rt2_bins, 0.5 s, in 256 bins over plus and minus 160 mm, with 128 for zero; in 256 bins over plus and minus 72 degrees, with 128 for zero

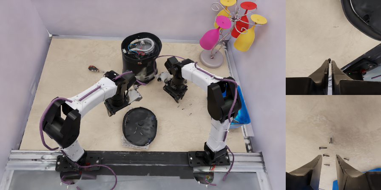R 303 -189 43, -3 -1 -100, 73 -68 -1, 25. L 205 155 100, -4 4 -100, -86 -51 1, 3. Camera -146 61 956, 46 -6 -88, -4 -100 5

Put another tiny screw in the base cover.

0 128 129 118 128 128 128 182 141 48 119 128 127 133 255
